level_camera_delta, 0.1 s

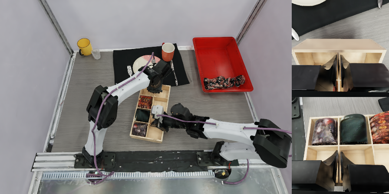R 21 811 295, -87 45 20, 20 -4 98, 4. L 41 815 494, 13 89 44, 98 -4 -20, 3. Camera 911, -1 87 48, 100 2 0

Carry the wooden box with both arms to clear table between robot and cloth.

R525500493495502503496 L523515499500500506497
